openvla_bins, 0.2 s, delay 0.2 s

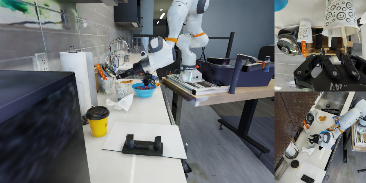R -108 -89 877, -87 30 39, -29 32 -90, 40. Camera 380, 1 -94 -34

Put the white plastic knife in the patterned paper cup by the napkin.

134 120 125 127 128 123 115
